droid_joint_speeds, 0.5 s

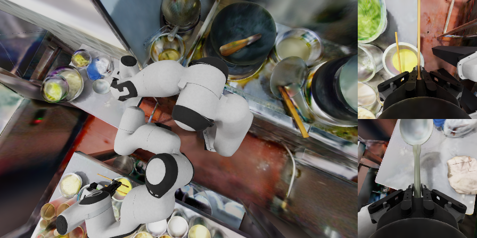R joints 59 26 5 -111 36 154 -89, 284 380 110, -11 45 -89, 96 -18 -20, 22. L joints 76 -62 80 -150 68 106 -9, -358 414 106, 0 -5 -100, 95 -32 2, 7. Camera -8 -32 864, 12 7 -99, 1 -100 -7

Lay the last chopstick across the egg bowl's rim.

[0.08, 0.31, 0.00, 0.36, -0.03, -0.05, 0.05, 1.00, -0.06, -0.03, 0.23, 0.13, 0.15, 0.06, 0.14, 1.00]
